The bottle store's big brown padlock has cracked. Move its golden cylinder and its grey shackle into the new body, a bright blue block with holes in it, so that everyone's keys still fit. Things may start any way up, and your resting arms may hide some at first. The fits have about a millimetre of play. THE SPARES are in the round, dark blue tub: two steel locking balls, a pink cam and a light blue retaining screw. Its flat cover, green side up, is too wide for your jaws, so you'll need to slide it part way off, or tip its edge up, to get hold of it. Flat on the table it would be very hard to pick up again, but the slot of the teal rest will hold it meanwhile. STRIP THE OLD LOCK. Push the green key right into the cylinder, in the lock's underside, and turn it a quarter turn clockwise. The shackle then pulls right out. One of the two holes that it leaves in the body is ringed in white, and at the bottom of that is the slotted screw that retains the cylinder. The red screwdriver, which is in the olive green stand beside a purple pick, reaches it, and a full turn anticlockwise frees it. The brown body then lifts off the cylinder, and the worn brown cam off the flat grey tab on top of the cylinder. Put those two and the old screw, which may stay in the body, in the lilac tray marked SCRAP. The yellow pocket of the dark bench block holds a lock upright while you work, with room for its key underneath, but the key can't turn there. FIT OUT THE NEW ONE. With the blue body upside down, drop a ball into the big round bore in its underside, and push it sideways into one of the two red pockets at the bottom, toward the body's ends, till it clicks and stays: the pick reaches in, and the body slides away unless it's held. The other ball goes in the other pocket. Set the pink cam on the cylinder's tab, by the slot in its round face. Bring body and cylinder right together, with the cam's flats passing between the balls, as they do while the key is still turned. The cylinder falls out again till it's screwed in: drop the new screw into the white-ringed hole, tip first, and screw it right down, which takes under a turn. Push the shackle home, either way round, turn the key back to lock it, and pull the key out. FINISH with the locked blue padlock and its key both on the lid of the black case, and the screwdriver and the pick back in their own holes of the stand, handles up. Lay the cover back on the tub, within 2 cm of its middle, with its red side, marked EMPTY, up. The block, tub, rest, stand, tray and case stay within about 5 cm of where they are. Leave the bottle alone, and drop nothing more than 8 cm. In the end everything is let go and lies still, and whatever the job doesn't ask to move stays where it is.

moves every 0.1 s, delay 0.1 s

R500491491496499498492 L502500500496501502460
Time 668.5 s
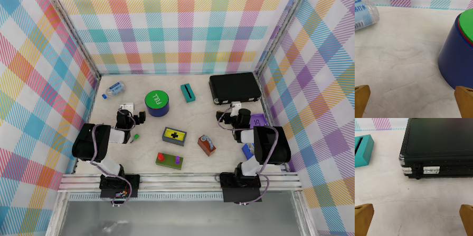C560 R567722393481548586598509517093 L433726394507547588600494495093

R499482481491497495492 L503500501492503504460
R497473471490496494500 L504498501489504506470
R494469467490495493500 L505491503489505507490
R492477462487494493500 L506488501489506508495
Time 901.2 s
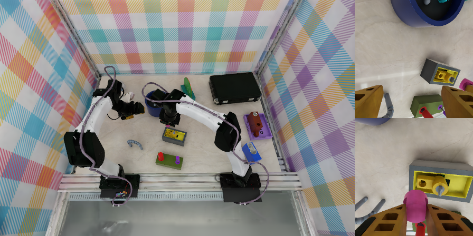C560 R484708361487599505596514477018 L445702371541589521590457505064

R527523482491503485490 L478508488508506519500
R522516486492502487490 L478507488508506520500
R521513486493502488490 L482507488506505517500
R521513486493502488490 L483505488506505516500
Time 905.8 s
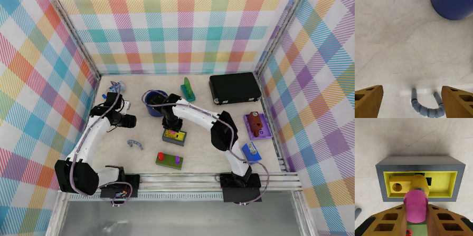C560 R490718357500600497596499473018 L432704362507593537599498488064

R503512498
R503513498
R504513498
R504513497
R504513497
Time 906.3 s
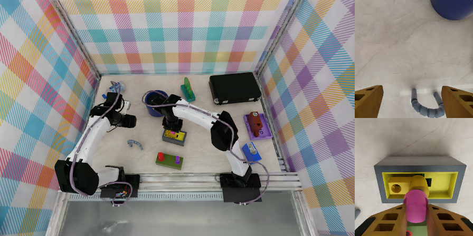C560 R490718357500600497596500473018 L432704362507593537599498488064

R504513497
R504513497
R504513497
R504513497
R505513497
R504513497
R504513497
R504513497
R504513497
R504513497
R505509497
R505506497
R505503497
R505500497
R505500497
R505500497
R504500497
R505500497
R504500497
R504500497
R504500497
R504500497
R504500497
R504500497
R504500498
R504500498
R502500499
hold
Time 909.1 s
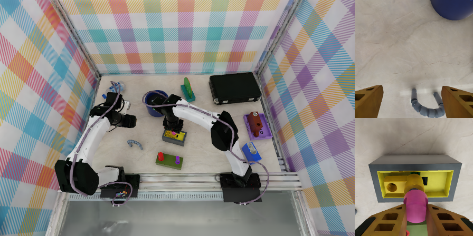C560 R492718356502600496596497473018 L432704362507593537599498488064

R499500501
R498500501
R498500502
R498500502
R498500502
R498500501
R498500501
R498500501
R498502502
R498506502
R498506502
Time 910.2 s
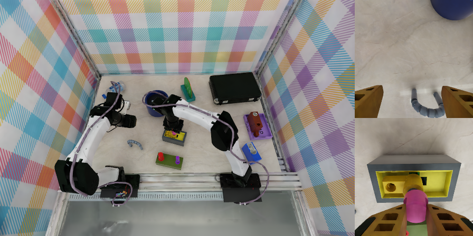C560 R491718356501600496596498473018 L432704362507593537599498488064

R498507501
R497507501
R497507501
R497505502
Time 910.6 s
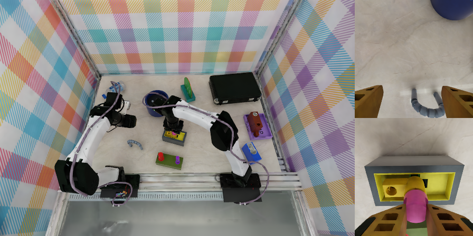C560 R492720356502600496596497473018 L432704362507593537599498488064

R497504502
R497503502
R497503502
R498503502
R498503501
R498503501
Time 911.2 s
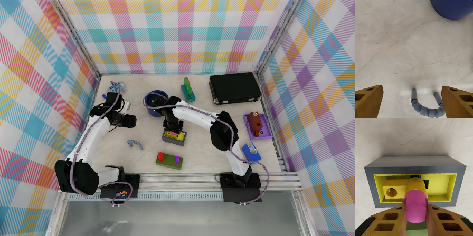C560 R491720356501600496596498473018 L432704362507593537599498488064

R498502501
R498502501
R498502501
R498502501
R498502501
R498502501
R499502501
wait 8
R499502500501500501518
R499501500501500501518
R500501500501500500515
R502497499
